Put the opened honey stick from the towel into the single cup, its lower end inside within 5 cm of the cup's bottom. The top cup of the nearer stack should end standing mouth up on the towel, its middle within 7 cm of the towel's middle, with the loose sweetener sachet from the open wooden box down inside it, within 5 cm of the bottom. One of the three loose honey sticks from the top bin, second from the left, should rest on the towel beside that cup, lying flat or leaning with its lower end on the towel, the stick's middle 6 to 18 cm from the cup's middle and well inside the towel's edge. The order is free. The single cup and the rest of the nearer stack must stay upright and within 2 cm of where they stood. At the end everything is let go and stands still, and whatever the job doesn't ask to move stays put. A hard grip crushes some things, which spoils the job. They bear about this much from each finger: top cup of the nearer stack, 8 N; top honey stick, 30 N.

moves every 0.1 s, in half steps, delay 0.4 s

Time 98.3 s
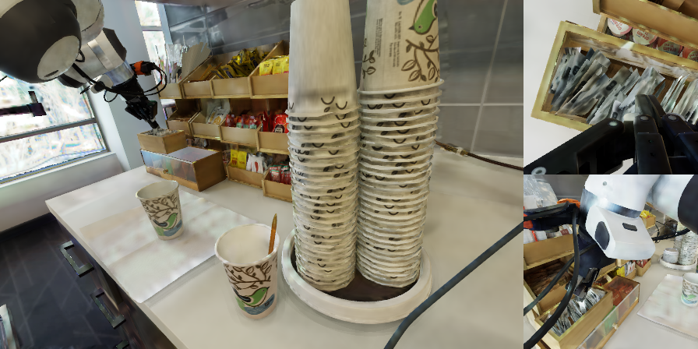C523 R401538474519591536593496462004e421471335

hold
hold
hold
R499500502500500500490
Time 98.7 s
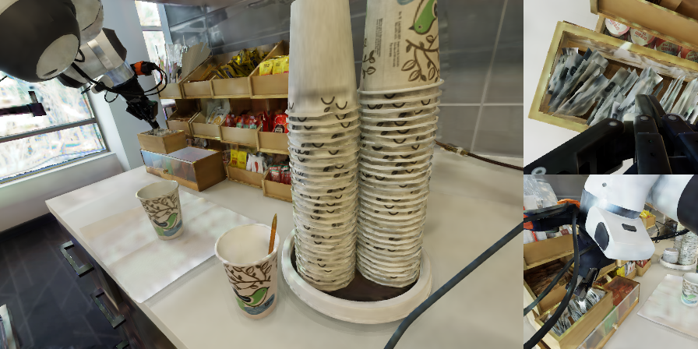C523 R402538474519591536592496462004e421471335

hold
hold
hold
hold
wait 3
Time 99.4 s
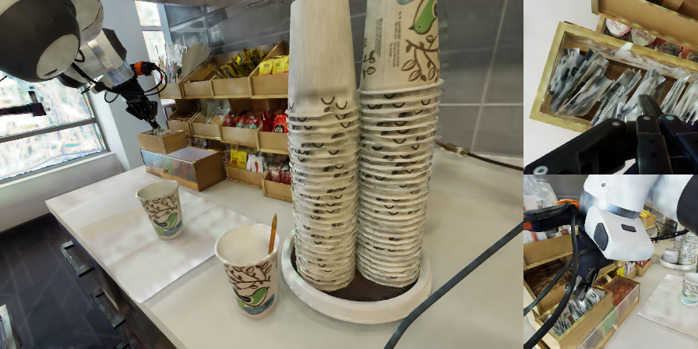C523 R402538475519591536592496462001e421471335

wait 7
R500494500
R500486503
R499478504
R498474506
R496480505
R496486502
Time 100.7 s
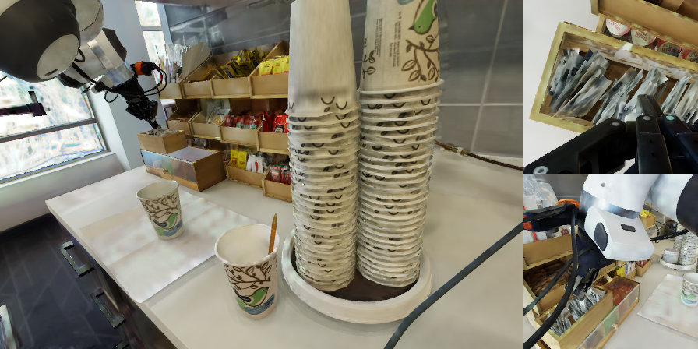C523 R402538475519591536592496462001e421471335

R496492499
R497496498
hold
hold
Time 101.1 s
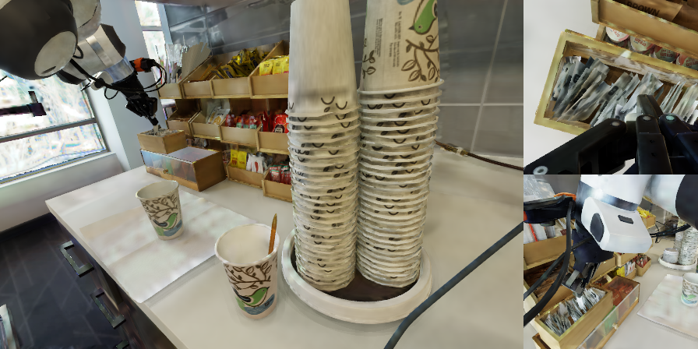C523 R402535476520591537592496461001e420471336

hold
hold
hold
hold
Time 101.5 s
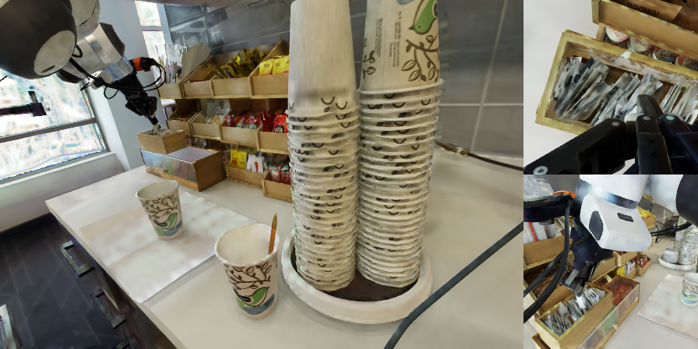C523 R402535476520591536592495461001e419470336

hold
hold
R499488504
R498472509
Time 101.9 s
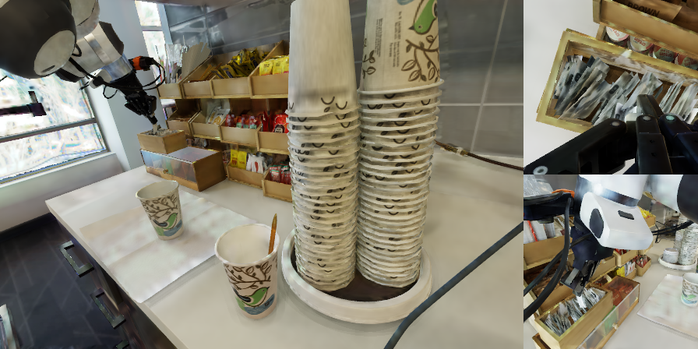C523 R402534475520591536592495462001e419470336

R499458492
R499450474
R505458444
R513470420500504500500
R517484410500506497500
R523500400498514496500
R524510395497524498500
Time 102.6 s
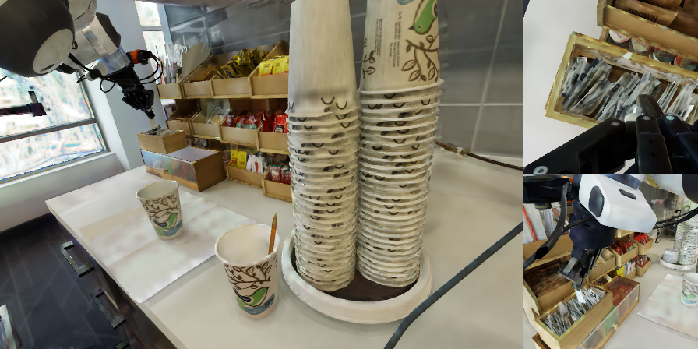C523 R401528475518592536593497462001e419469334

R524516395497530498500e482448411
R528518393498536499500e476448409
R531518393498540499500
R532518398500540497500
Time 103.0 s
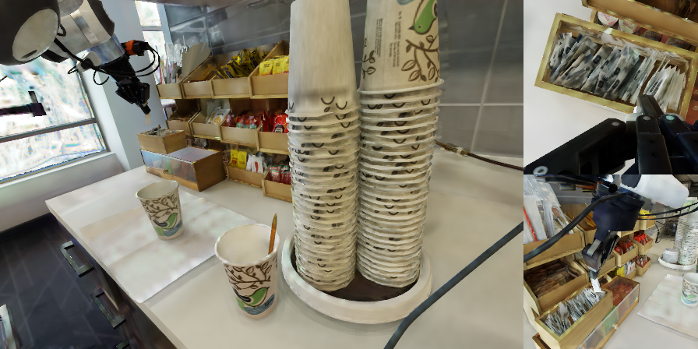C523 R403524464517592535592499460001e422466325

R530520400500540497500
R530520397500542497500
R528520403498540499500
R529518402498540499500
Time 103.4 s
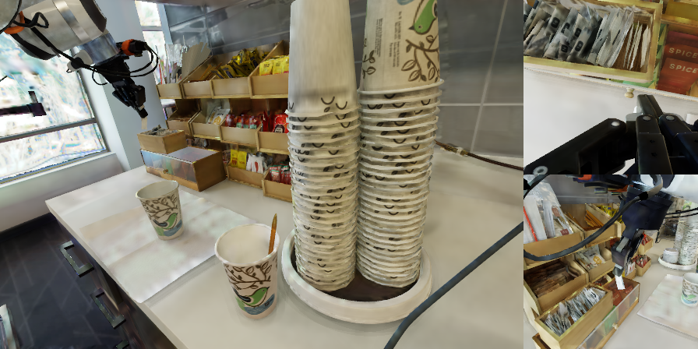C523 R406525450518593530585500448001e422462313

R529518402500540500500
R527516408500540500500
R527514405500540503500
R525514404502540504500
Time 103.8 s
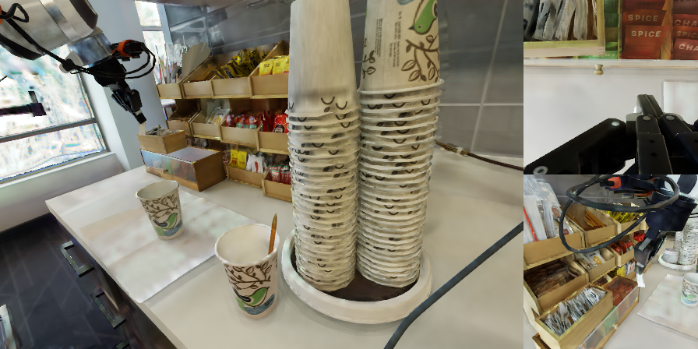C523 R410527436522594525575500433001e422460302

R523512410502538504500
R523512407504538505500
R522512404504538505500
R521510408505538504500
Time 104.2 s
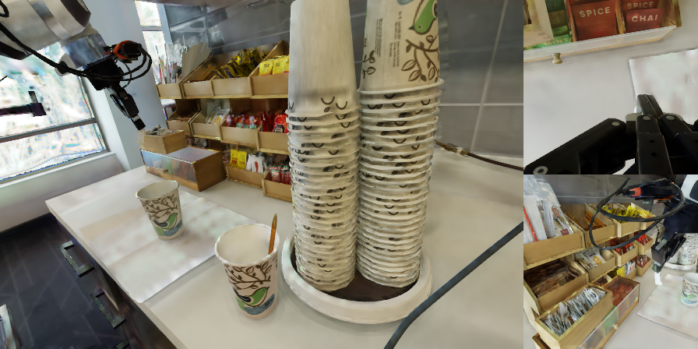C523 R414529422525595518561499421001e421459293

R521510408505538504500
R521508408505538504500
R519508414503536502500
R514506438504528501500
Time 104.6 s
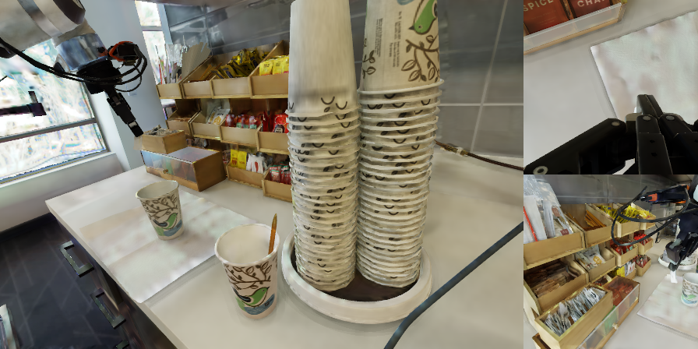C523 R418531409526596512546498411001e421460283

R513504447504526501500
R511504456504522501500
R510502457506522499500
R511500463506520499500
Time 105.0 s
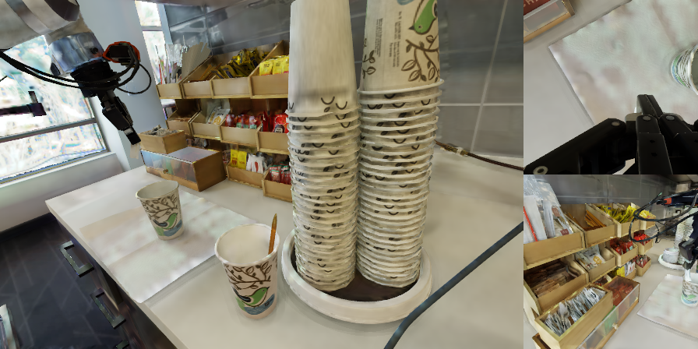C523 R422533396525597506531498405001e421463273

R510500467504518498500
R509500472504516498500
R508500476504514498500
R507500478505514496500
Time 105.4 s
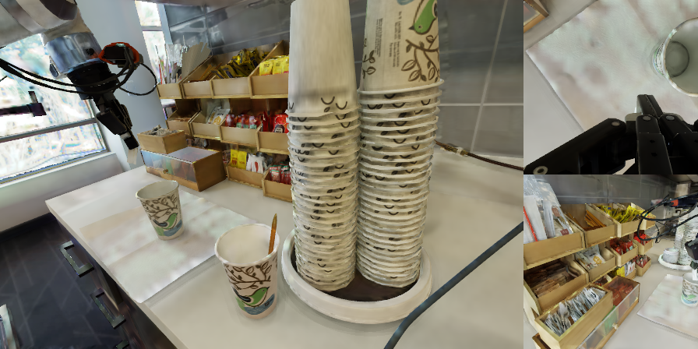C523 R423534389523597504523498403001e420465268

R507498478505514496500
R507498480505512496500
R506498485505510496500
R504498491504508495500
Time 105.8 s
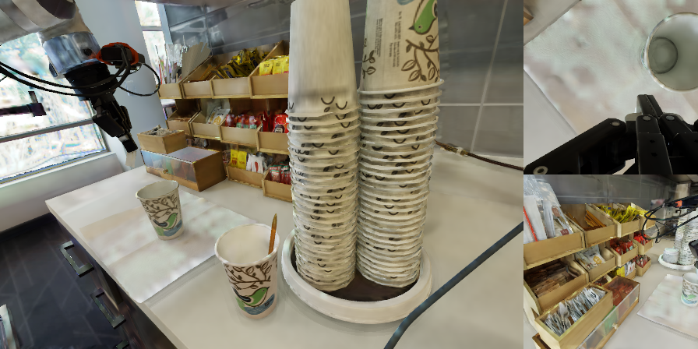C523 R424534386522597502518498402001e420466265

R504496495504508495500
R504496498504508495499
R504496498504508495499
R504496498504506495499
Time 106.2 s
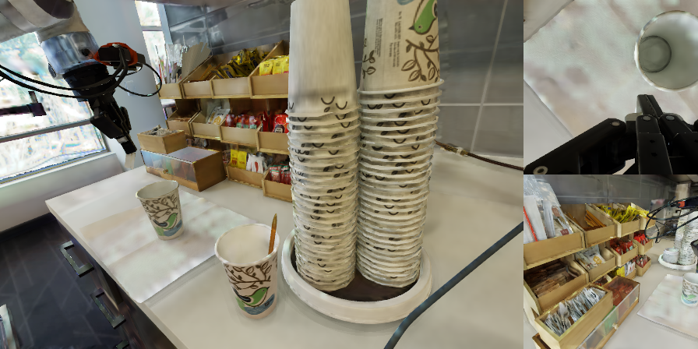C523 R425535383522598502515498401001e419467263

R505496496504506495499
R506498499504504495499
R504500501
R505502504
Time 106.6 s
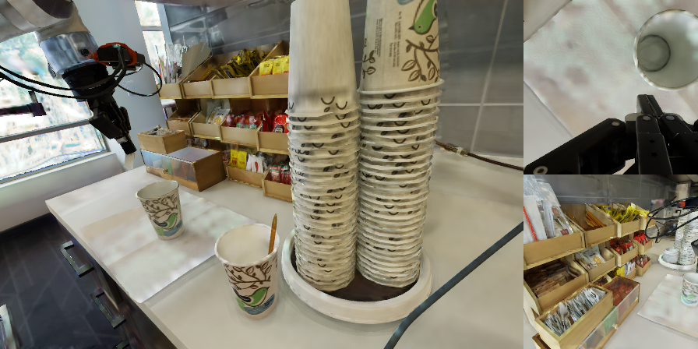C523 R425534383522598502514499401001e419467262

R502502507
R504500508
R505500506
R504500505
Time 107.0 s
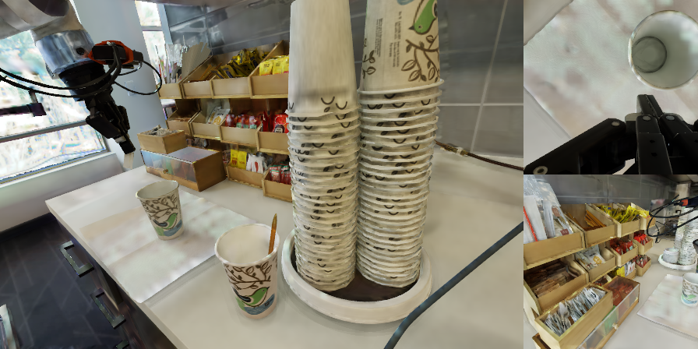C523 R425534382523597502511499401001e418467261

hold
hold
hold
hold
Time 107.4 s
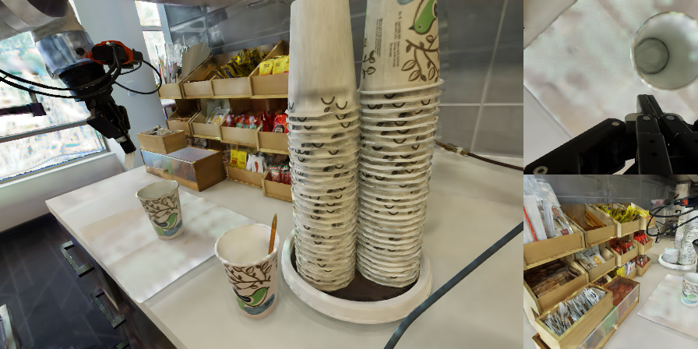C523 R425534382524597503512500401001e418467261

R524516485
R546528472
R556536462
R563544457
R561546456501494506500
R550542460502494507500
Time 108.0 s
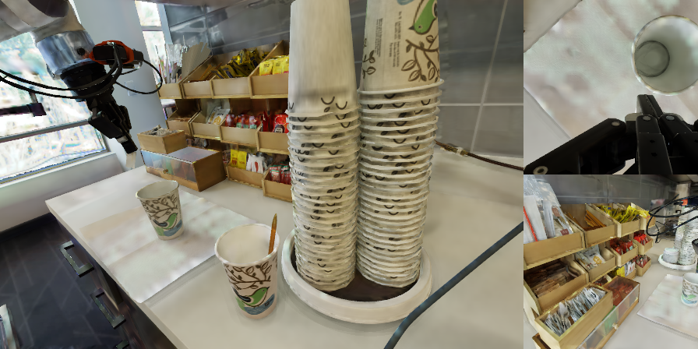C523 R427535382525597503511500401001e418467260

R532558471502494507500
R515570484504494505500
R500566493504492505500
R494562498502492504500
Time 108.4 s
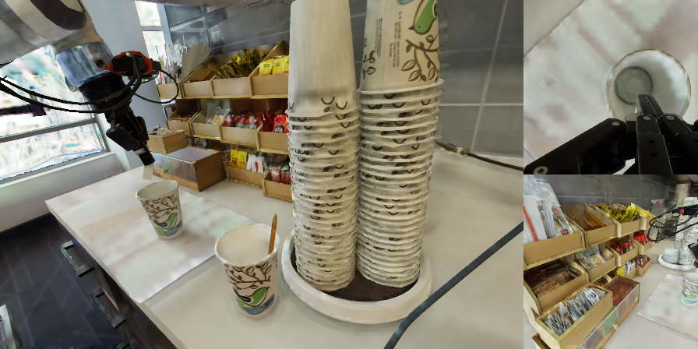C523 R437541376526596500509498400001e417469256

R492554501502494504500
R490546503503496502500
R490542503
R489532504
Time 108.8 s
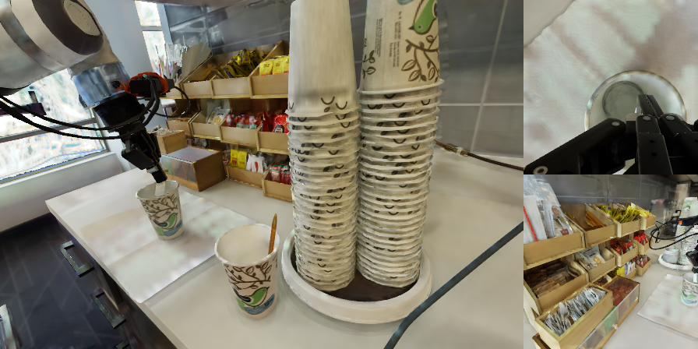C523 R442550373525597501510498400001e417472253

R489526504
R491524506
R491524506
R491524506
